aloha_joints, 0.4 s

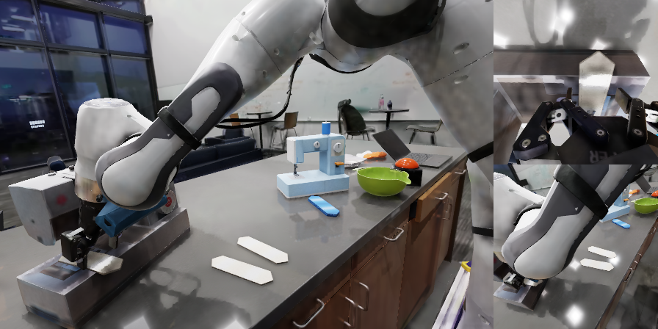R joints 25 30 13 -99 -20 149 23, 610 445 109, 33 16 -93, -45 89 -1, 72. Camera 31 491 414, 74 -63 -25, -66 -75 -7
[0.431, 0.529, 0.232, -1.734, -0.353, 2.602, 0.409, 0.81]

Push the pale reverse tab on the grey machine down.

[0.405, 0.317, 0.275, -1.765, -0.235, 2.426, 0.330, 0.81]
